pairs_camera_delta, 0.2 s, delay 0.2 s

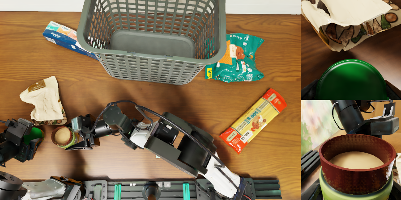R -267 123 681, -97 25 -3, -25 -92 30, 66. L -419 131 739, 22 -25 94, 90 42 -10, 65. Camera 788, 3 -33 -94

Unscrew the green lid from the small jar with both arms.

R: position x=-27 y=+8 z=+33 rotation rx=-1.0 ry=+1.9 rz=+1.6 grip=-41 | L: position x=+15 y=+7 z=+14 rotation rx=+2.4 ry=+3.2 rz=-0.7 grip=-41
